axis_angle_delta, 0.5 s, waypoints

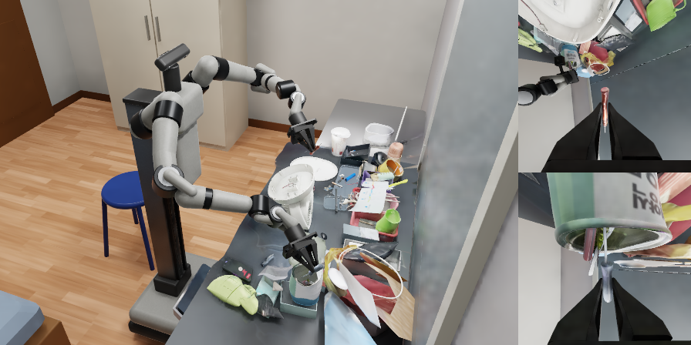R 616 -342 190, 69 -53 -49, 60 80 -1, 16. L 503 17 374, 63 -55 -55, 72 68 15, 10. Camera 768 -1210 1123, -29 77 -56, 94 35 0

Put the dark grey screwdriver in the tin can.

right position: -0.2 0.4 -3.8; rotation: 0.18 0.75 0.64 0.8; gripper: 2.9
left position: 0.0 0.0 0.0; gripper: 0.4
